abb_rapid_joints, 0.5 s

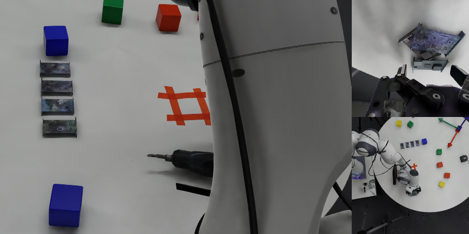R joints 12 49 -40 -114 4 158 68, 534 -354 15, -7 -45 -89, 100 1 -9, 84. Camera -121 205 701, 65 -27 -71, -19 -96 20
MoveAbsJ [11.9,48.5,-39.7,-113.5,4.0,158.5,68.2], vmax, fine, tool0;
g_MoveTo 84.3;

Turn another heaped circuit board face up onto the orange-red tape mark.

MoveAbsJ [11.8,48.7,-39.7,-113.2,4.1,158.4,69.5], vmax, fine, tool0;
g_MoveTo 80.4;
